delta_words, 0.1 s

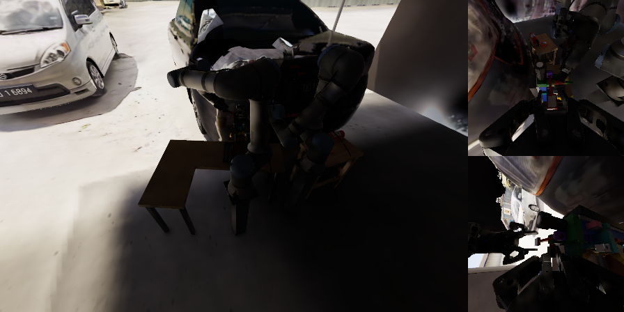R 10 604 959, -75 40 52, 47 88 0, 13. L -50 577 995, 70 71 -4, -6 0 -100, 44. Camera 1448, 0 71 70, 100 0 0

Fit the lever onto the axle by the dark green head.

R right 0 tipaway 0 close 13 L right 0 tipaway 0 open 5
